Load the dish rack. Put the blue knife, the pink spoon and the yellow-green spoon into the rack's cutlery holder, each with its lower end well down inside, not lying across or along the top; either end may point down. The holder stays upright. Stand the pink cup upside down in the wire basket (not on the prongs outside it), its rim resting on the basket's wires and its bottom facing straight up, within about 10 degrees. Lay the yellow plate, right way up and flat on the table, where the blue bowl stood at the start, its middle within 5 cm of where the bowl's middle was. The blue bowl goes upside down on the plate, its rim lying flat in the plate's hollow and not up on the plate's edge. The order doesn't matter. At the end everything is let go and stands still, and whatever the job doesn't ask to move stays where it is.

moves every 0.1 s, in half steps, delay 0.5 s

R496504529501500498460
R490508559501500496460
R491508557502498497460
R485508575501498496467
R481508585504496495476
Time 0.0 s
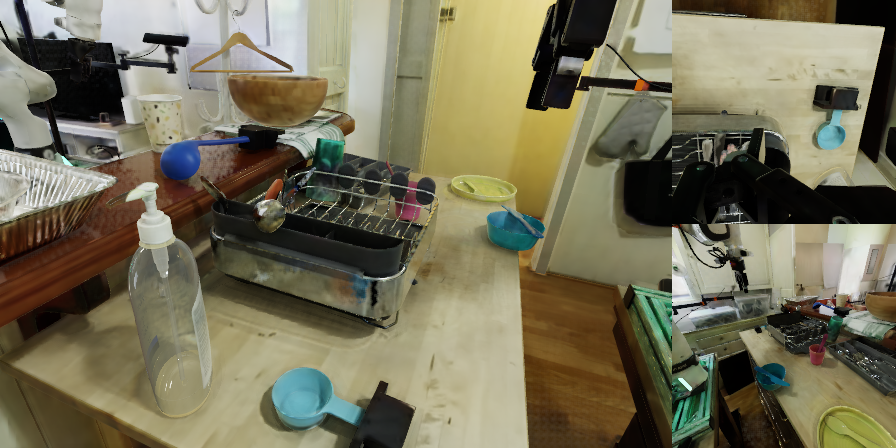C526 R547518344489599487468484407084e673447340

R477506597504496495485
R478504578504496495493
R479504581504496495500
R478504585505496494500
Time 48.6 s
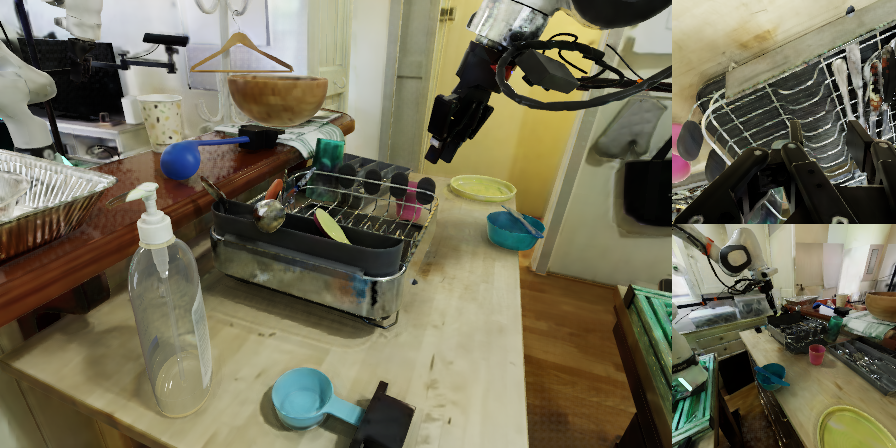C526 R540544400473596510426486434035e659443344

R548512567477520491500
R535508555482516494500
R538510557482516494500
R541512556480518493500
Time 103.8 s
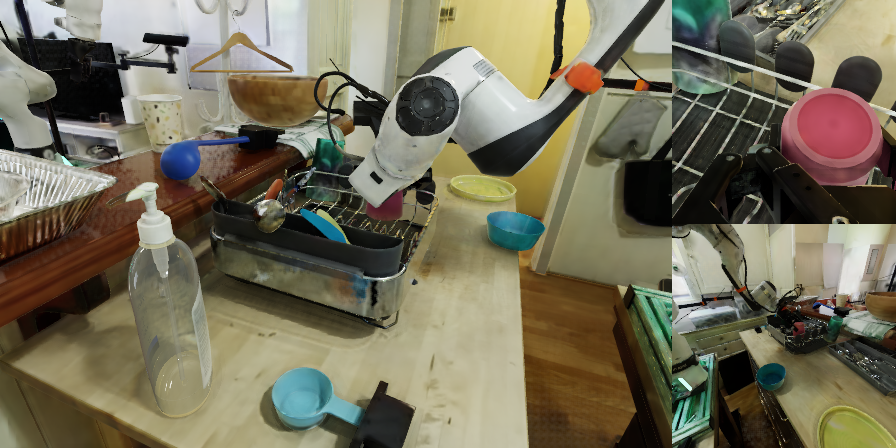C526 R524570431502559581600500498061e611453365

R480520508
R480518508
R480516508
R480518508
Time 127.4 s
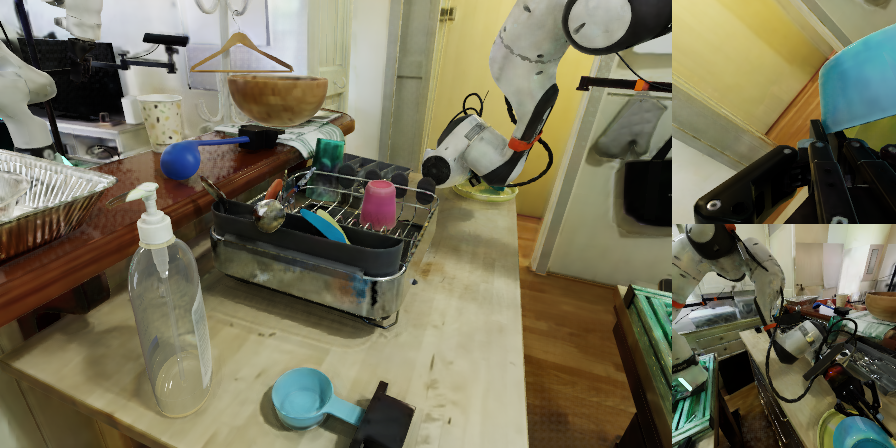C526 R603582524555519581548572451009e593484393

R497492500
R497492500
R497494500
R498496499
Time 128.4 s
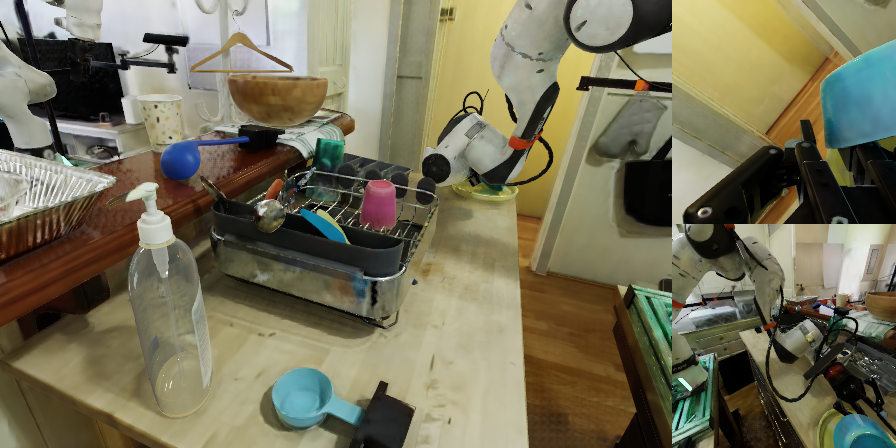C526 R602581524555519581549572450020e594483393

R488520496475492477500
R488520496475492477500
R490522497475492477500
R490522497473492476500
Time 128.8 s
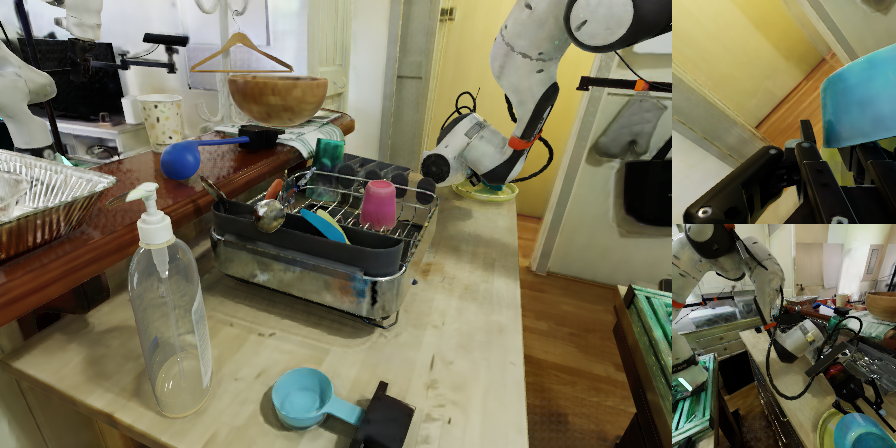C526 R601583523554521582558562447020e594483393

R490522497473494476500
R488522499473494476500
R488522499475494477500
R490524500474492478500
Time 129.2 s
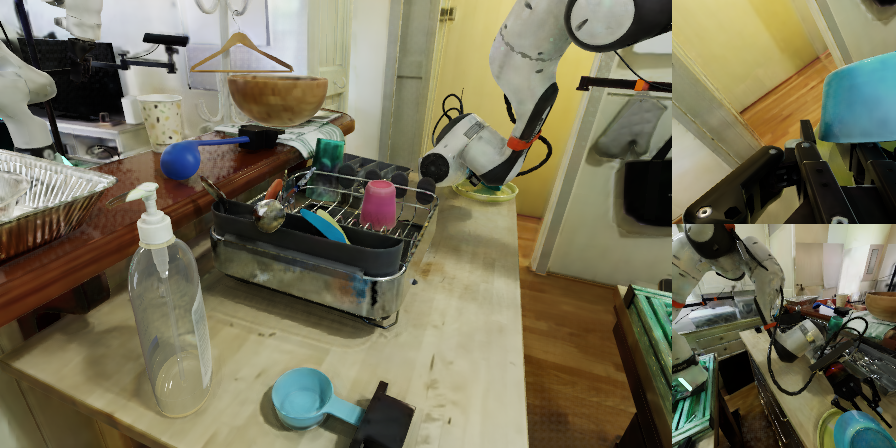C526 R598585522552524582568547443020e594483393

R490524500475492480500
R492524501475494480500
R493522500478494482500
R493522500480496483500
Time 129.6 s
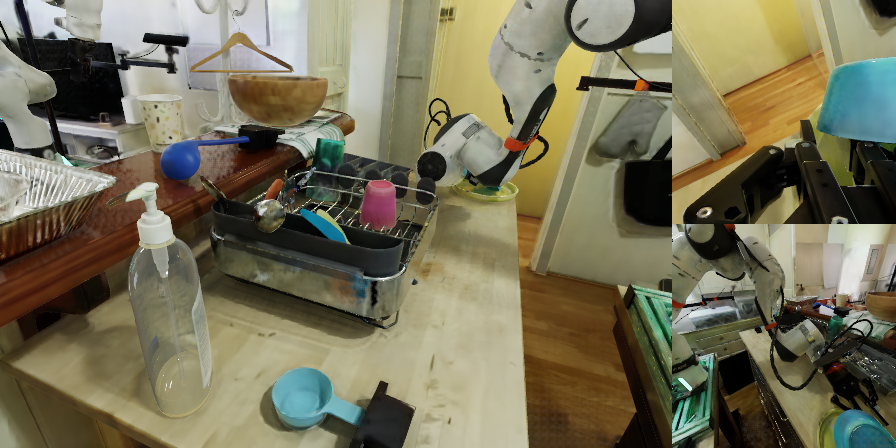C526 R596587522552527581576530442020e594484394

R494520501483496486500
R496520502485498487500
R498520503487498491500
R498520503489498492500
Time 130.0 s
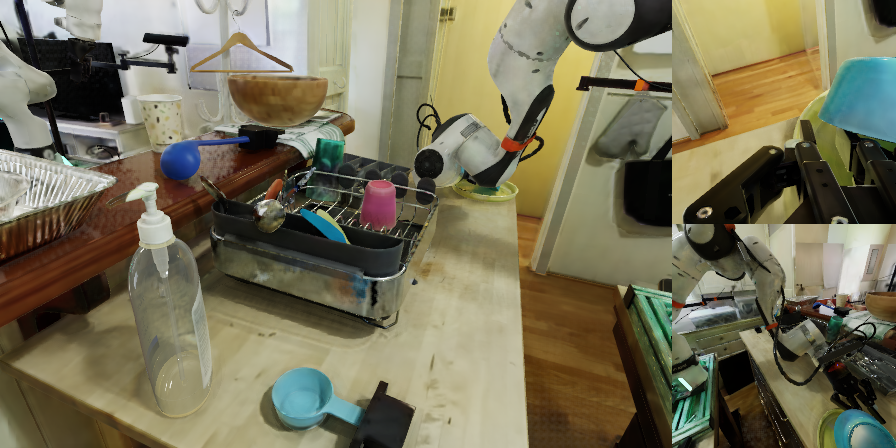C526 R594589521552531580581514443020e594484394

R500518503492500494500
R502518504
R491512496
R481508489
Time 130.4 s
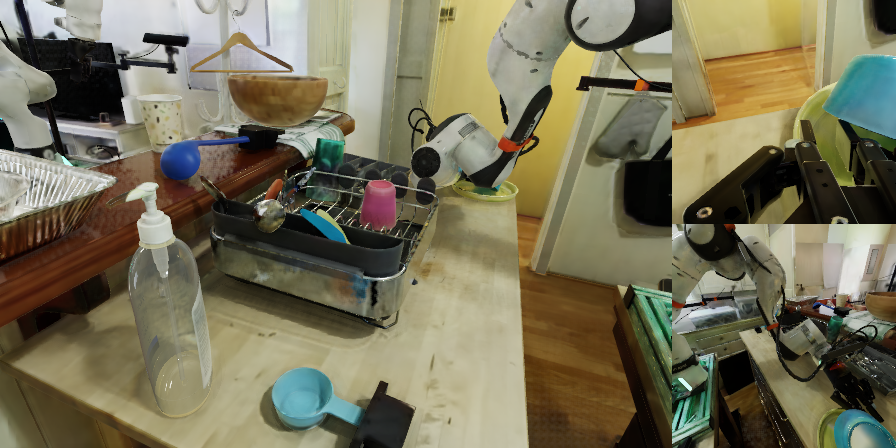C526 R593590521552533579583504444020e595484395

R474504484
R474500481
R478494482
R489494485
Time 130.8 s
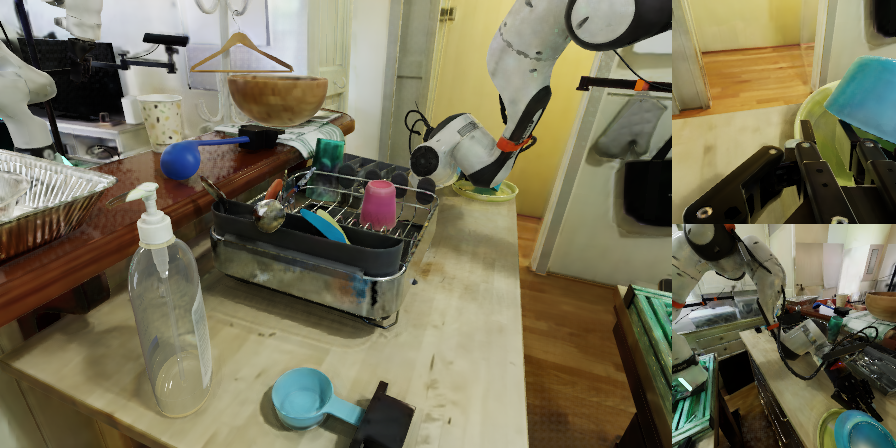C526 R592590521552534579584500445020e595484395

R493494485502504497500
R496494485502506497500
R496494485502506497500
R493494483502506497500
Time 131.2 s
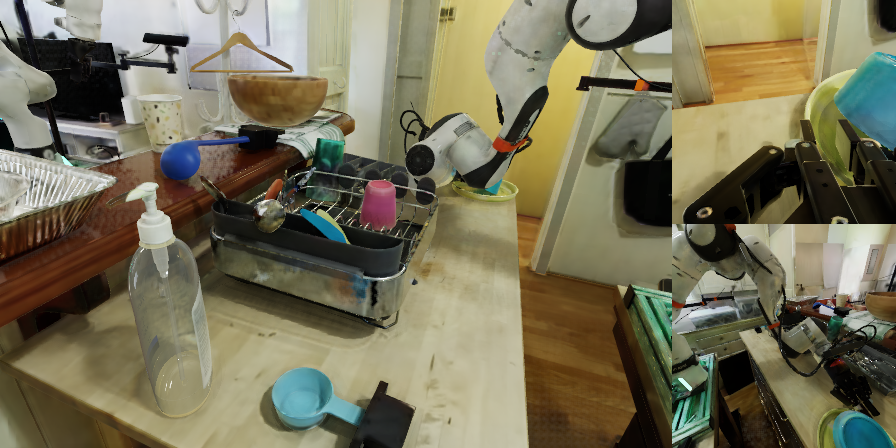C526 R588591519550536579584500446020e594484394

R493494483502506497500
R499496484502506497500
R504498488502506497500
R509498491502506497500
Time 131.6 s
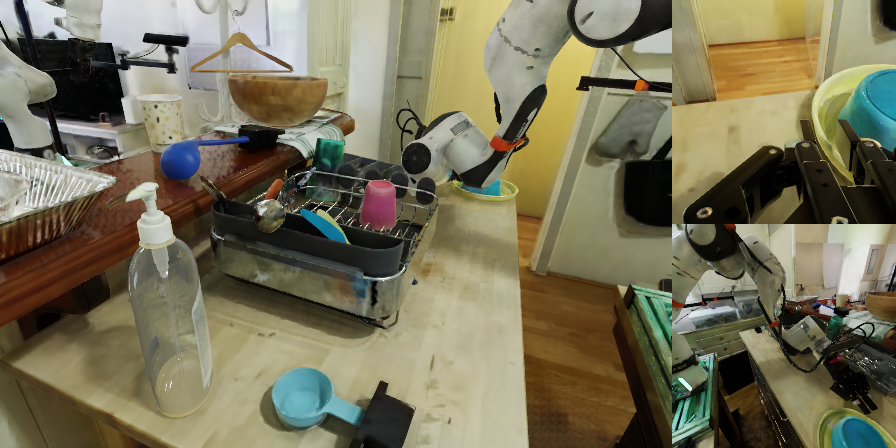C526 R585590518550536579584500446020e594483393

R510500493502506497500
R510500493502506497500
R507500493
R505502494
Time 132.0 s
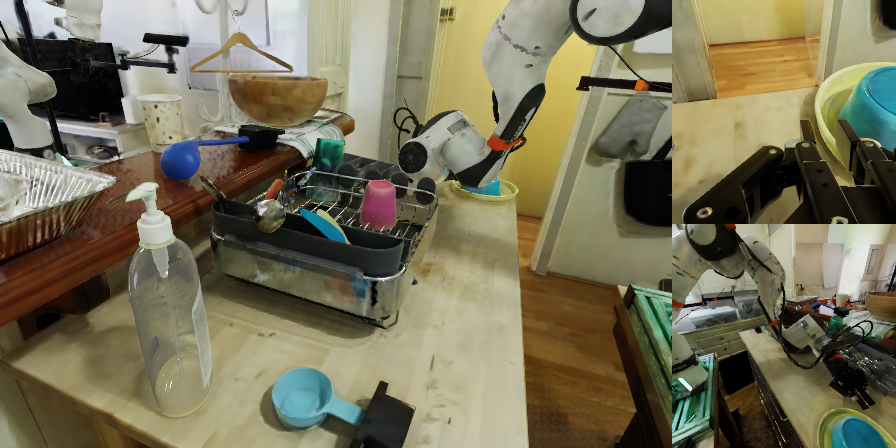C526 R583589517550536579584501446020e594483393

R502504497
R502504497
R503504500
R502504501
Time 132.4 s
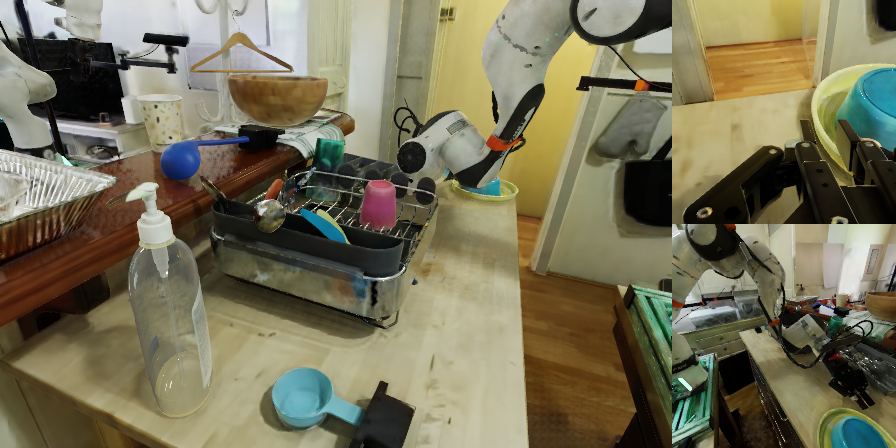C526 R584589516552535578583500445020e593483392

hold
hold
hold
hold
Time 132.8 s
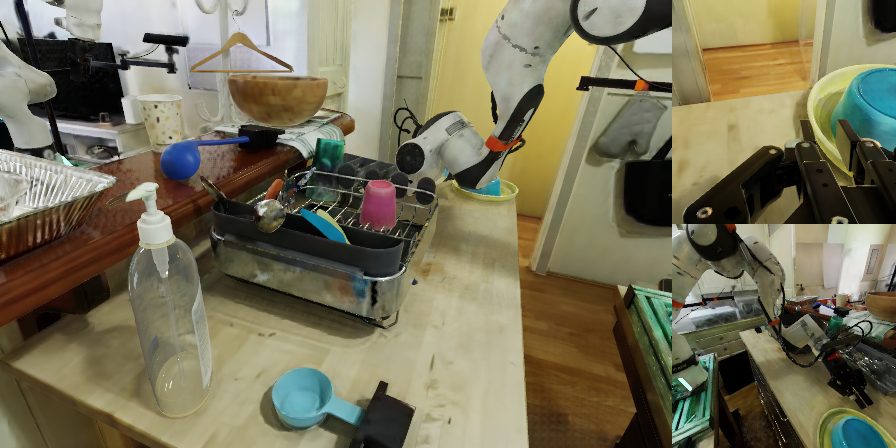C526 R585589515553535578583500444020e593483392

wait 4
R498498503
R494480495499498502500
R488460486494498501500
R488458486479494505500
R489460485464492506500
R495468486451490509500
R499476487443488513500
R503482490442486515500
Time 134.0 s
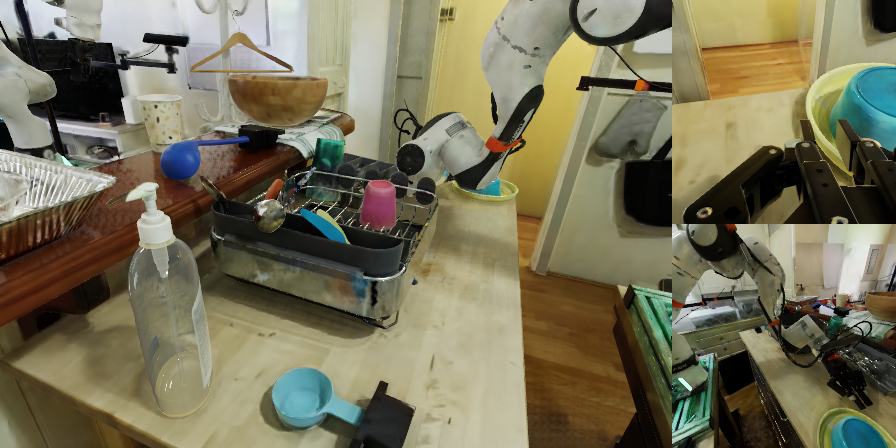C526 R584589515553535578583500444020e594482392

R501484491441484517500
R497486493442484515500
R492486494442484515500
R487484498445482515500
